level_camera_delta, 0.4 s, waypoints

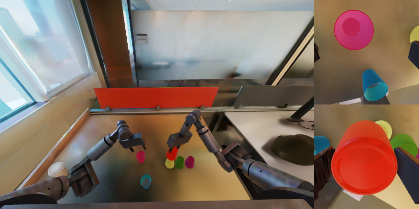R 123 700 413, -25 97 -6, 86 25 44, 58. L -142 750 445, 26 97 2, 97 -26 3, 96. Base. Camera 933, 0 58 82, 100 0 0

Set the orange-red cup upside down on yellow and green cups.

R525536505508492472493 L503532510497503529500 B500500500
